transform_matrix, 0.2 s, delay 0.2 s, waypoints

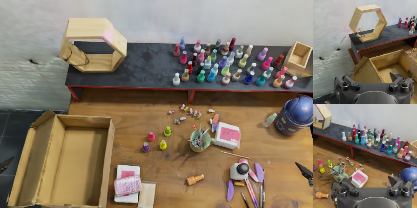R 303 -442 365, 72 32 -61, 44 -90 5, 89. L 299 439 362, 74 -32 -59, -40 -92 1, 89. Camera 109 -12 1076, 44 1 -90, 2 -100 0
right matrix: 0.535 0.442 0.720 0.303 0.305 -0.896 0.324 -0.442 0.788 0.047 -0.614 0.365; gripper: 0.089
left matrix: 0.545 -0.399 0.738 0.299 -0.231 -0.917 -0.325 0.439 0.806 0.006 -0.592 0.362; gripper: 0.089

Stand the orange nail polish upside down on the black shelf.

right matrix: 0.497 0.707 0.503 0.330 0.668 -0.682 0.299 -0.439 0.554 0.188 -0.811 0.321
